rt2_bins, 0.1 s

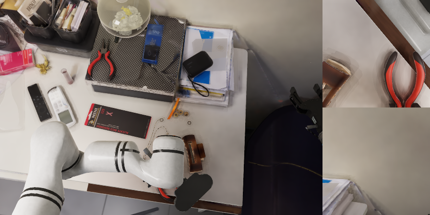R 523 -319 125, 92 26 -29, 27 -96 -1, 62. L 263 56 17, 7 8 -99, -75 66 0, 29. Camera 121 27 889, 37 5 -93, 13 -99 0

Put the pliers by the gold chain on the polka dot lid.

0 128 128 128 128 128 128 0 134 128 140 128 128 128 255
